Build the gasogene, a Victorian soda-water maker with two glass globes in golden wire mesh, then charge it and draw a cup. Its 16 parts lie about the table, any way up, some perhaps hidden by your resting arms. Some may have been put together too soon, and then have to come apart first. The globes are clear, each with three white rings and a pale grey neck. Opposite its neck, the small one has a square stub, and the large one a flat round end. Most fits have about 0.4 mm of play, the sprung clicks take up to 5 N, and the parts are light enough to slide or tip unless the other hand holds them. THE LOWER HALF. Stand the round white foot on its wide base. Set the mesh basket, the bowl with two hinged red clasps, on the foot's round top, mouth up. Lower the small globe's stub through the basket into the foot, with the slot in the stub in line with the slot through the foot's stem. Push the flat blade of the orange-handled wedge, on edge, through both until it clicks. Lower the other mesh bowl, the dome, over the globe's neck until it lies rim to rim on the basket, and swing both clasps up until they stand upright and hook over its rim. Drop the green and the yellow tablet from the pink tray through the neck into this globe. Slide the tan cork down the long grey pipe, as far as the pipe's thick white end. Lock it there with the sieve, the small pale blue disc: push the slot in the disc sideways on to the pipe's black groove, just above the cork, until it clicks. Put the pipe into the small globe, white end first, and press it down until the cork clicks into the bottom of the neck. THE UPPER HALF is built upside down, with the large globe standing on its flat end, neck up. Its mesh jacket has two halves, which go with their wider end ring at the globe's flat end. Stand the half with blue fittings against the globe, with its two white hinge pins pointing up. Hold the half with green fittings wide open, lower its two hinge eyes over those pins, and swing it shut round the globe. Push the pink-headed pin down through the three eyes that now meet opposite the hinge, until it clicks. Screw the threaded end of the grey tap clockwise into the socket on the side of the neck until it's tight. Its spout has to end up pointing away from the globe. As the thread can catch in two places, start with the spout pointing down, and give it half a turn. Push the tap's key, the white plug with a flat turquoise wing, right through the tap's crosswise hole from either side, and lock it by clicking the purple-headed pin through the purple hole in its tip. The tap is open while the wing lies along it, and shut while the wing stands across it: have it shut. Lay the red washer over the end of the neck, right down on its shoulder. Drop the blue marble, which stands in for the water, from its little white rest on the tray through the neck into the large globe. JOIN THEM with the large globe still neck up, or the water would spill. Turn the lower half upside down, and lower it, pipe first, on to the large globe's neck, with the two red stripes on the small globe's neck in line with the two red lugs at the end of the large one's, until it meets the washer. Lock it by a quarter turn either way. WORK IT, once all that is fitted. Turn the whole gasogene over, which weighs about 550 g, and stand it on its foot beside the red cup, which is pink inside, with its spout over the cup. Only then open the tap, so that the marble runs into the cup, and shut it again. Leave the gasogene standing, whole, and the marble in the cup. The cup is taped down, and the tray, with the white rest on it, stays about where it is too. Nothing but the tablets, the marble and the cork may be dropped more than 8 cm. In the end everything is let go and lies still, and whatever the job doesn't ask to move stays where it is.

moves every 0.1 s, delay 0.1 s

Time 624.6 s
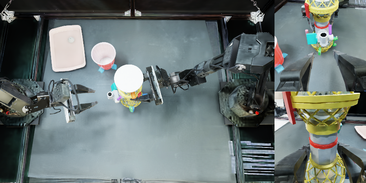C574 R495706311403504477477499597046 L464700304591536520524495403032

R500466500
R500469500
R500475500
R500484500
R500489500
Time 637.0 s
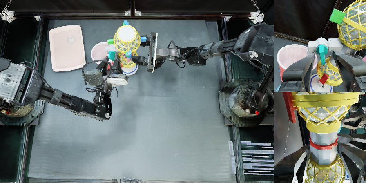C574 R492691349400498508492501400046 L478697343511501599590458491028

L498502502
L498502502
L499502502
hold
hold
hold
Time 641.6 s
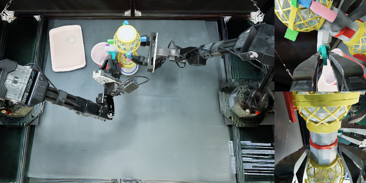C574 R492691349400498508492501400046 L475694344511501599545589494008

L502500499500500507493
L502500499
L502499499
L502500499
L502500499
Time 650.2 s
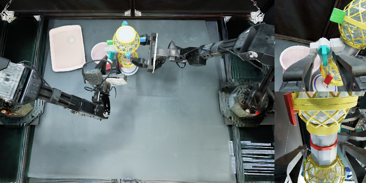C574 R492692349400499508492500400059 L477697344512502599592463490027

R502497500 L499500487
R504496499 L499499480
R512497499 L498500470
R519496498 L498499463
R529494499 L498499459
R532493499 L498501461
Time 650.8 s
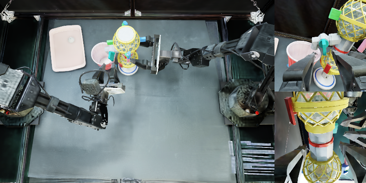C574 R498693347400499507493499400059 L475696332512501599592462489027

R526493500 L499502472
R522495500 L500503482
R520495499 L501503488
R519497499 L501503491
R516496500 L502503491
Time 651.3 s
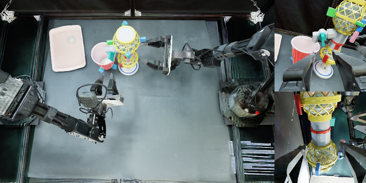C574 R508692346400499507493499400059 L475696324512501599592462490027

R513496500 L502503492
R510496501 L502502494
R508497501 L502502496
R509498500 L503502496
R510498500 L503503497
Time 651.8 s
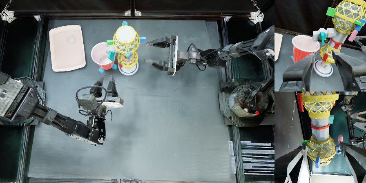C574 R511692346400498507493499400059 L474696322512501599592462490027

R510498501 L503503497
R507497502 L502502498
R504497501 L501501498
R502498501
R501499501
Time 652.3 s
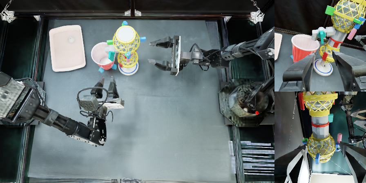C574 R514692346400498507493500400059 L475696322512501599592463489027

R501498501
R501498501
R501498501
R501499501
hold
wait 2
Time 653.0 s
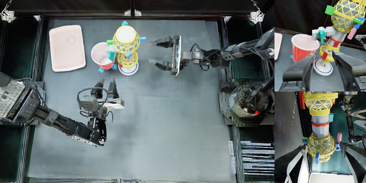C574 R514691346400498508492500400059 L475697321512501599592463489027

hold
hold
hold
hold
hold
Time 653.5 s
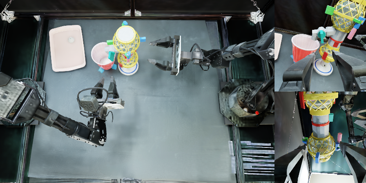C574 R514691346400498508492501400059 L475697321512501599592463489027

hold
hold
hold
hold
hold
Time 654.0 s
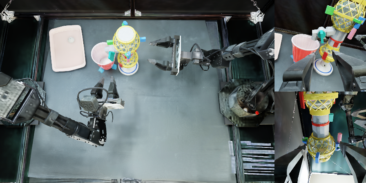C574 R514691346400498508492501400059 L475697321512501599592463489027

done
